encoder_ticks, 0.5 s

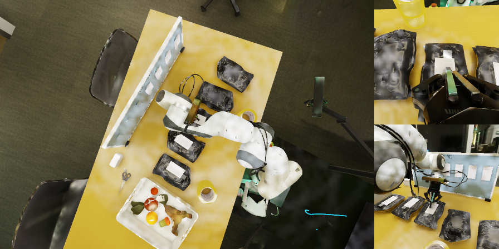R joints -26 38 25 -78 -18 76 -2, 532 -103 70, -62 -2 -79, -5 100 2, 0. Camera 529 31 1432, 3 -6 -100, -89 -46 0
1752,2483,2335,1156,1838,2909,2025,0

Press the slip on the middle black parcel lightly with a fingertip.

1752,2485,2336,1156,1837,2909,2026,0
